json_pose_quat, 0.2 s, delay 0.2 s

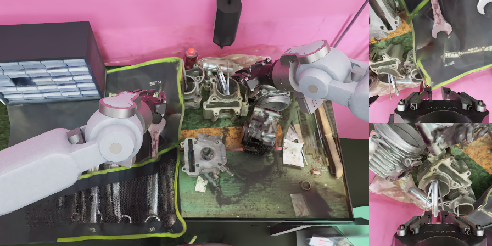R 562 -127 166, 50 39 -77, -61 79 0, 15. L 506 82 203, 65 -23 -72, 34 94 0, 20. Camera 114 51 918, 39 -3 -92, -9 -100 0
{"right": {"position": [0.562, -0.127, 0.166], "rotation": [0.320, -0.304, 0.891, 0.108], "gripper": 0.015}, "left": {"position": [0.506, 0.082, 0.203], "rotation": [0.366, 0.160, 0.914, -0.063], "gripper": 0.020}}

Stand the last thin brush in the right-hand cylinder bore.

{"right": {"position": [0.532, -0.214, 0.168], "rotation": [0.237, -0.202, 0.950, 0.005], "gripper": 0.010}}
